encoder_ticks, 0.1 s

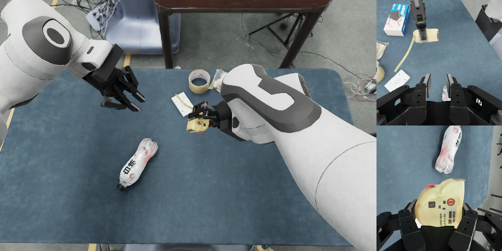R joints 4 8 8 -129 61 132 106, 527 -24 193, 6 69 -72, 7 72 69, 61. L joints -7 8 12 -111 -36 99 79, 532 158 293, -19 -58 -79, -96 29 2, 25. Camera 219 -8 868, 40 2 -92, 4 -100 -1
2088,2143,2140,577,2744,3555,3259,61,1968,2141,2185,791,1635,3173,2946,25

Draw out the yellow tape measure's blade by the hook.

2104,2152,2157,583,2810,3609,3276,20,1973,2203,2172,831,1580,3153,2985,26
